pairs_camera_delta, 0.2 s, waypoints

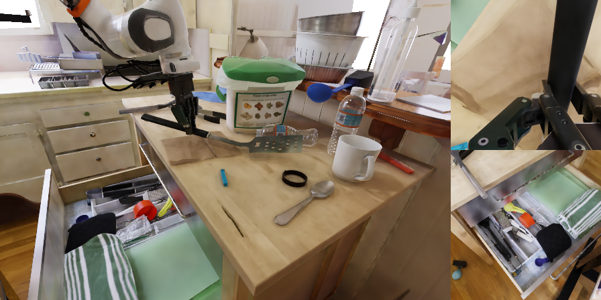R -106 -65 685, 13 90 41, 28 -43 86, 27. Camera 310, 4 -88 -47

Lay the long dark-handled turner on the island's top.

position x=+13 y=+4 z=+10 rotation rx=+0.6 ry=+0.3 rz=-1.4 grip=-27
